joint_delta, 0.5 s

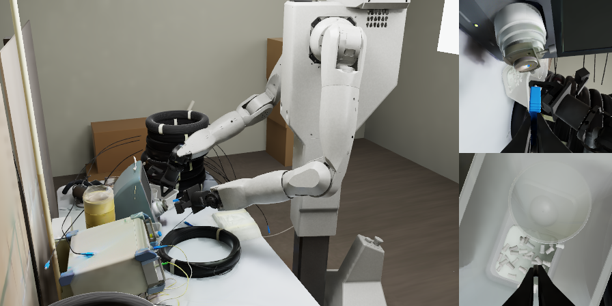R joints -24 -26 46 64 -77 -33 -41, 627 -233 63, 39 -11 -91, -20 -98 3, 4. L joints 7 22 -45 -76 112 8 5, 536 -33 131, 67 -67 -32, 26 -19 95, 6. Torso joints -100. Base. Camera 445 1632 935, -6 -94 -34, -100 6 0

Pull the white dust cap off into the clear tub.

R498504504486505506510496 L476460532482558448430494 B500500500
